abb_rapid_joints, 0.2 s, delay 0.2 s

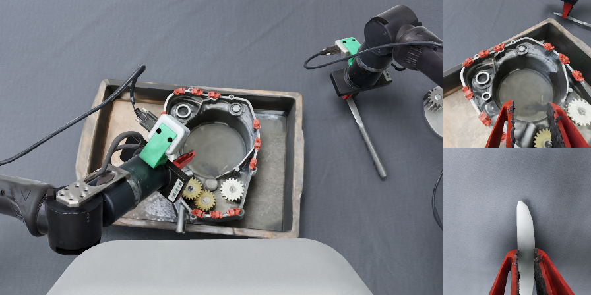R joints 24 155 -125 -9 -76 17, 555 -303 22, -2 0 -100, 25 -97 -1, 10. L joints -19 145 -38 71 74 -69, 388 37 188, 59 -52 -62, -66 -75 0, 29. Camera 147 7 885, 33 -5 -94, -3 -100 4
T_ROB_R: MoveAbsJ [23.6,154.6,-125.3,-8.5,-75.6,16.9], vmax, fine, tool0;
T_ROB_R: g_MoveTo 10.4;
T_ROB_L: MoveAbsJ [-19.1,145.0,-37.6,70.5,74.3,-68.9], vmax, fine, tool0;
T_ROB_L: g_MoveTo 29.4;

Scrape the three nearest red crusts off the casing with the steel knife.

T_ROB_R: MoveAbsJ [31.7,151.0,-101.7,-8.0,-83.8,50.6], vmax, fine, tool0;
T_ROB_R: g_MoveTo 0.0;
T_ROB_L: g_MoveTo 29.9;
